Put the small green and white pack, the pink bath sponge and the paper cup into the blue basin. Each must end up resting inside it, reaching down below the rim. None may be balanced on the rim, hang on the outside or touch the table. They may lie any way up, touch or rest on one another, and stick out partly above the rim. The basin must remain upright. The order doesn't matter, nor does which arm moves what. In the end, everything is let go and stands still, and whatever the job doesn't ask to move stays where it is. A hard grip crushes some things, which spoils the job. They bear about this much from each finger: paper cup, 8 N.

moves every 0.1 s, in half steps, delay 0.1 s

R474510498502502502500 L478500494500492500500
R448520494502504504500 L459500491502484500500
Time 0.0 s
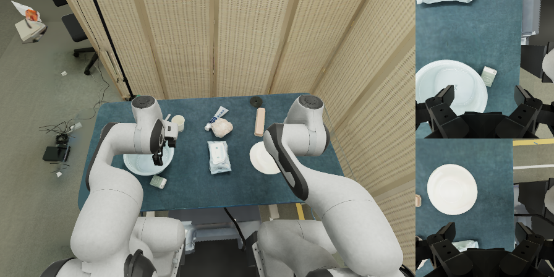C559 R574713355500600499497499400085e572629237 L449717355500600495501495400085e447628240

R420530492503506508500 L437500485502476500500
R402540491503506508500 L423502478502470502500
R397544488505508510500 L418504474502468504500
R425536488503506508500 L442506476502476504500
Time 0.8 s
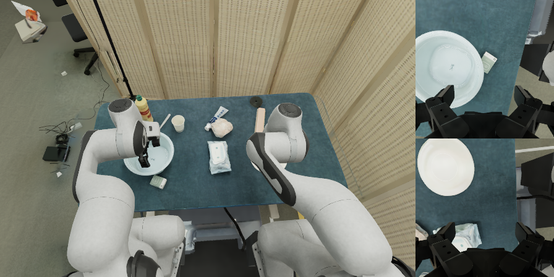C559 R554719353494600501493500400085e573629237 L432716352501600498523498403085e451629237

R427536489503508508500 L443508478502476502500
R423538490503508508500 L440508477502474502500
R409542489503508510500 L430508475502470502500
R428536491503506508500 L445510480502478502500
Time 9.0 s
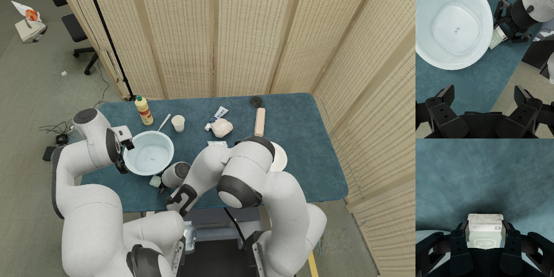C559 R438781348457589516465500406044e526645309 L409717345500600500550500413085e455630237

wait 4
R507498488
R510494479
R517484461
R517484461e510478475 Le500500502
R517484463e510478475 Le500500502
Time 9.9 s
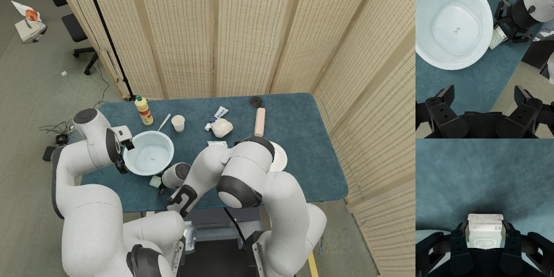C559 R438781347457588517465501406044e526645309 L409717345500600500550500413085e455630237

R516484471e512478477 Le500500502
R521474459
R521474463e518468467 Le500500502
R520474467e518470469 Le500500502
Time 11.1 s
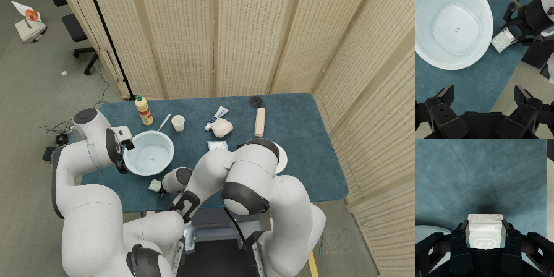C559 R440775340456588516467501406044e528640304 L409717345500600500550500413085e455630237

R519452483496504496490e540462473 Le500500502
R523444486496504496490
R525454488496504496490
R523462490498504496490
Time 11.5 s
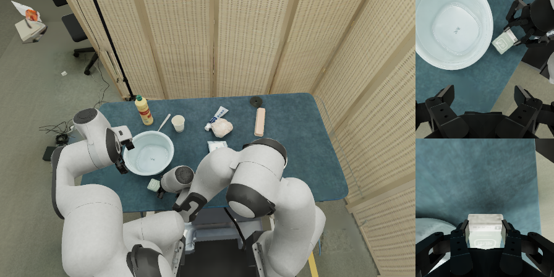C559 R439770339455588516467500406044e531637302 L409717345500600500550500413085e455630237

R521470490498504496490
R521476488496504496490
R519480487496504496490
R519480487496504496490
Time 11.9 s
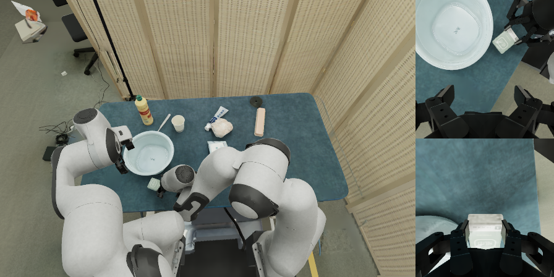C559 R440769339456588516466500406044e533636301 L409717345500600500550500413085e455630237

R515478491
R511482493
R506488496
R504496498
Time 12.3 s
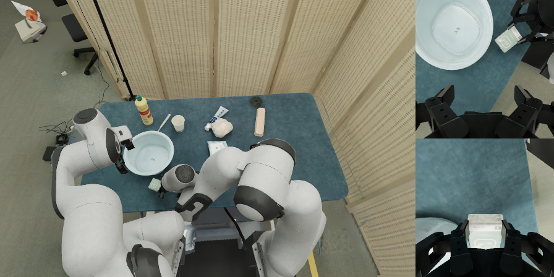C559 R442766338457589516465500406044e535634299 L409717345500600500550500413085e455630237

hold
R498506502
R496506502
R494504502
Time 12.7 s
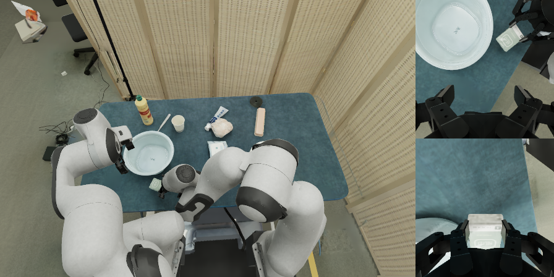C559 R443766338458589516465500406044e536633299 L409717345500600500550500413085e455630237

R494504502
R494504502
R494504502
R494504502
R494504502
R494504502
R494502504
R494502504
R494500502
hold
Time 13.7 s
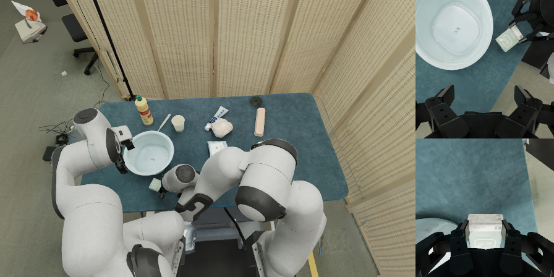C559 R442766338458589515465499406044e536633299 L409717345500600500550500413085e455630237

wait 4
Re498500496 Le500500502
Re500500498 Le500500502
R502474500
R502474500e519488491 Le500500502
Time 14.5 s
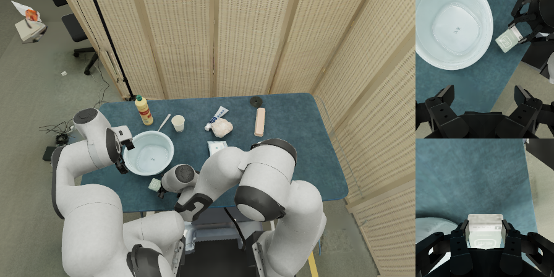C559 R442766338457589515465499406044e536633299 L409717345500600500550500413085e455630237

R504450502
R508454505e537478487 Le500500502
R514464505e535480489 Le500500502
R515434509501498492490
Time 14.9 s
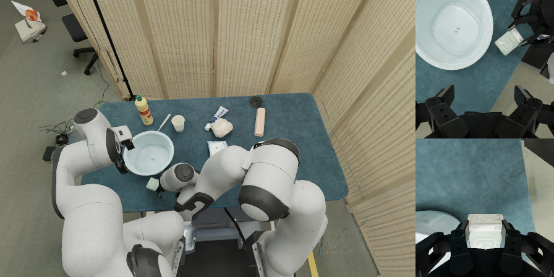C559 R440762338455588515466499406044e538632299 L409717345500600500550500413085e455630237

R518446507501498492490e555474488 Le500500502
R516454507501500492490e547478489 Le500500502
R520472507503502492490e533484492 Le500500502
R519450509501498490490
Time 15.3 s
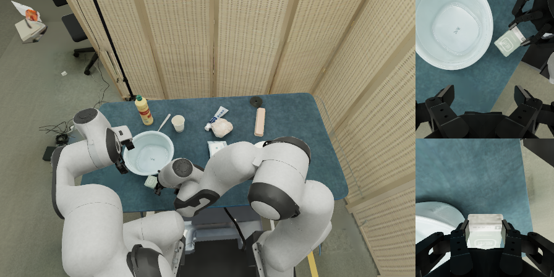C559 R440755338456589514468499405044e544630299 L409717345500600500550500413085e455630237

R518454507501498490490
R511430541501490484490
R511418573504482478490
R505430591502478478490
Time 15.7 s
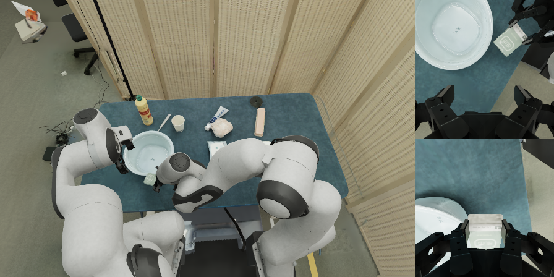C559 R440749341459590513471500404044e548628300 L409717345500600500550500413085e455630237

R503446598499476480490
R499468590497478482490
R494488584493476481490
R486502583491476483490
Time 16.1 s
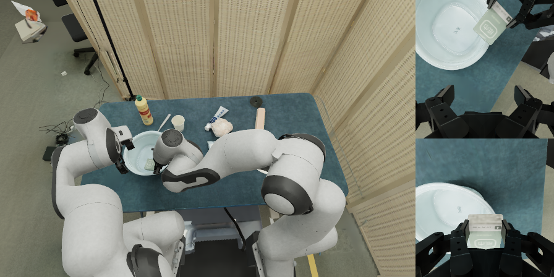C559 R440739356467594511481505402044e551628302 L409717345500600500550500413085e455630237

R485508587491476483490
R485514595493476483490
R485520599493474483490
R481522597493476483490
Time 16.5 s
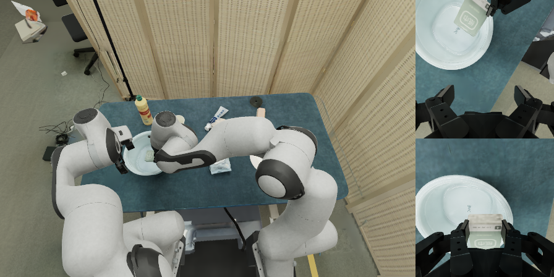C559 R439739369473596506492504400044e550634312 L409717345500600500550500413085e455630237

R478544583493478485490
R473564570495480488490
R476570550495484490490
R482584531497488492490
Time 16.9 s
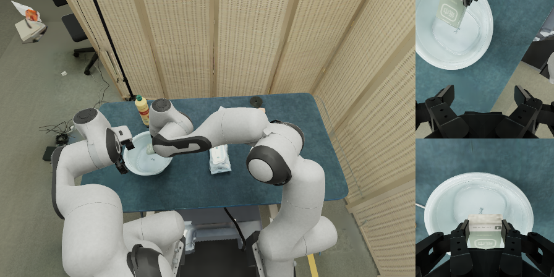C559 R437744381478597501502502400044e547642323 L408717345500600500550500413085e455630237

R489592517499492492490
R495594510500496494490
R495590508
R495580510
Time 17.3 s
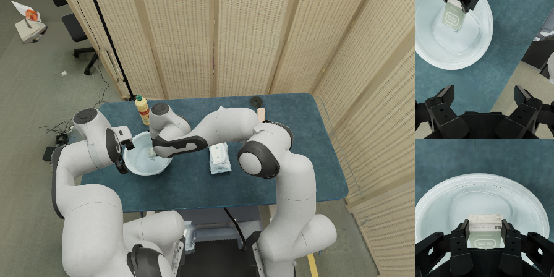C559 R436757383480598498506499400044e543650329 L408717345500600500550500413085e455630237

R495570512
R495556512
R495546512
R495528512
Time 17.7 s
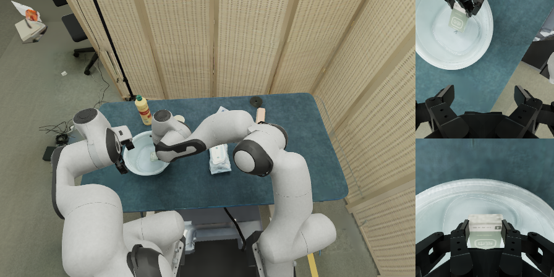C559 R436768383480598497507499400044e540655332 L408717345500600500550500413085e455630237

R495524510
R495520510
R497522510
R497522510
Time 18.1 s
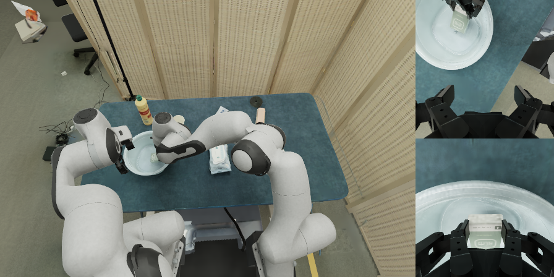C559 R435771383480598497507499400044e540657333 L408717345500600500550500413085e455630237

R497522510
R497520510
R497520510
R497514510
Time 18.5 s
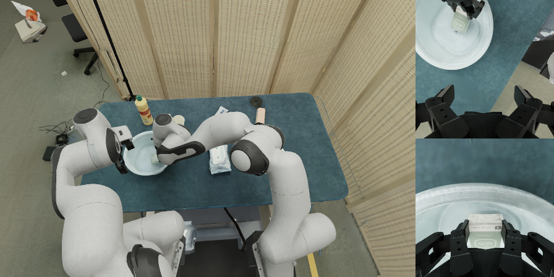C559 R435774383480598497507499400044e539658334 L408717345500600500550500413085e455630237

R497510510
R497506510504502498527
R499504510504502498527
R499504508502502498527
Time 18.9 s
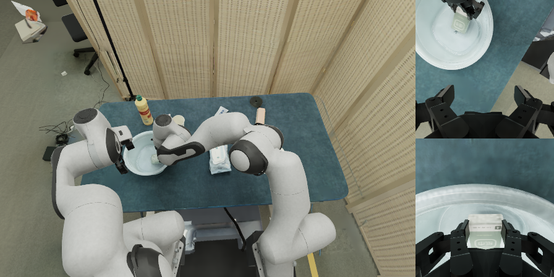C559 R435775383480598498507499400047e538659334 L408717345500600500550500413085e455630237

R500502506502502498520
R500502504500500500511
hold
hold
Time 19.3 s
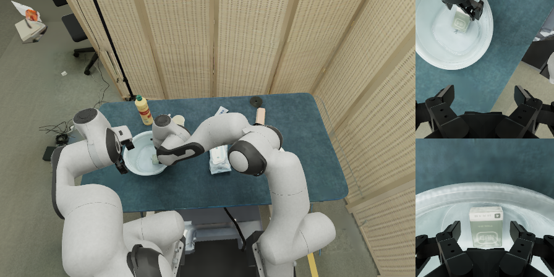C559 R435776384481598499506500400070e538659334 L408717345500600500550500413085e455630237

hold
hold
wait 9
R500500496
R500500496
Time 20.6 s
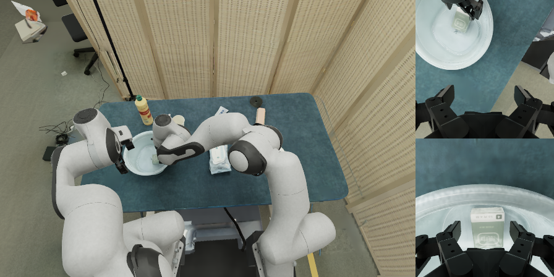C559 R435776384481598499507500400070e538660334 L409717345500600500550500413085e455630237

R500500496
R500500496
R500500496
R500500496
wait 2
R502470498
R502442498
R518418495
R537402493500502494500
R553394488501502492500
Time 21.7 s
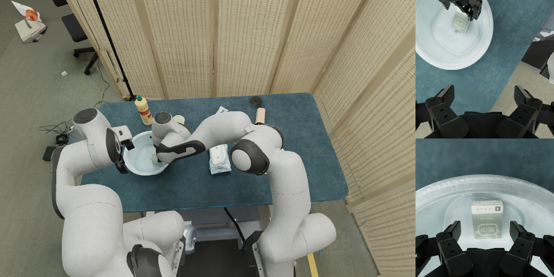C559 R434772384479598498507500400070e539659334 L409717345500600500550500413085e455630237

R553418484501500492500
R568432477501500492500 L507506517500502500500
R582444470501500492500 L516512531500504500500
R597446467501500490500 L523516546500506500500
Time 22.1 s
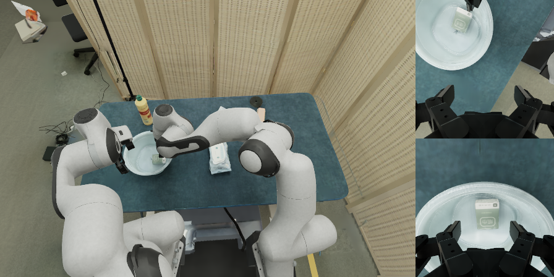C559 R439758384480598499507500400070e545650330 L409717346500600500550500413085e455629238

R586456472501502490500 L519516546500506500500
R592458471501502490500 L525522564502508502500
R597460467501502492500 L530528578502510502500
R607460466501502492500 L539534591502510500500
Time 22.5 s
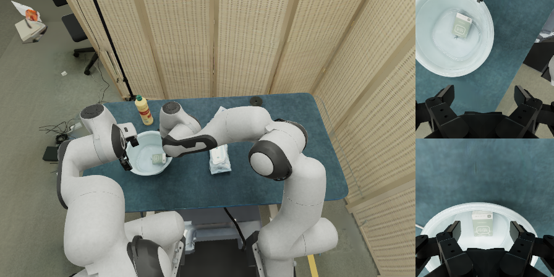C559 R449753382481598498507500400070e551642325 L412719351500600499547499412085e453627242

R592466471503502492500 L532530579502508500500
R594466473503502492500 L532532583502506500500
R597464469503502492500 L534532587502506502500
R603462468503502492500 L539532595504508502500
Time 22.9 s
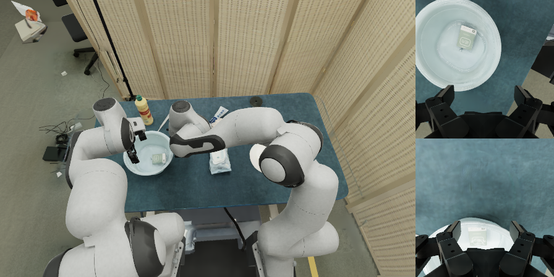C559 R461749379483599497507499400070e556635318 L418723361501600498541498409085e450624252

R588468474505502492500 L532528581502506502500
R594466473505502492500 L534530583502506500500
R596466471505502492500 L534532587502506500500
R605462470505502492500 L539534595504506500500
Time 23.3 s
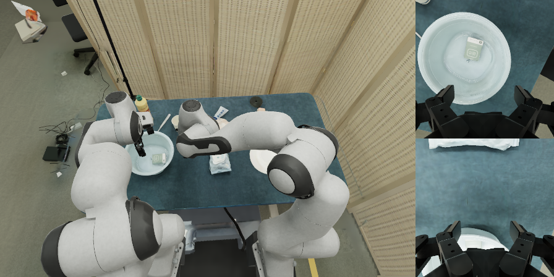C559 R470746377484599497507498400070e560630310 L422726369500600498537498407085e448621261

R590468475507502490500 L532528579504504502500
R594466473507502490500 L534530583504506502500
R596464471505502490500 L536530587504506502500
R605460470505502490500 L539532595504508500500
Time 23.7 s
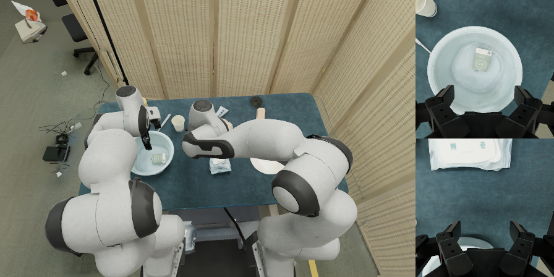C559 R483742374486599497508498400070e560625297 L428730381500600498532498405085e446620273

R588464474505504490500 L532528581504506500500
R592462477507504490500 L534530583504506500500
R594460475505504492500 L534532587504506500500
R602458472505504492500 L539534595504508502500
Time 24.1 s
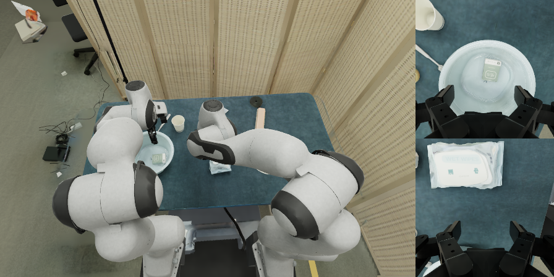C559 R494739372488599497508498400070e559622285 L433733391501600498528498404085e446621284

R586462476504504494500 L532528581504506502500
R584458474504502494500 L534530585504506502500
R584458470504502496500 L536532589504506502500
R591456467 L539532597504508502500
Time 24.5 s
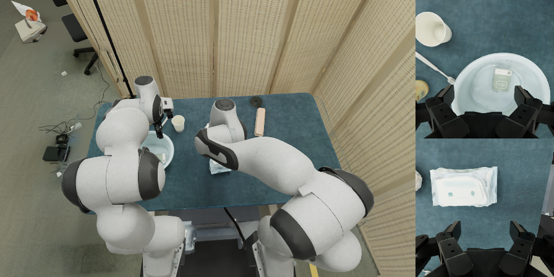C559 R507735370491600498507498400070e557621274 L439737400500600498523498403085e446623295

R572460469 L532528583504506502500
R575458467504502498500 L532530587504506502500
R577458466504502496500 L533532591506508502500
R583456462 L537534597506508502500
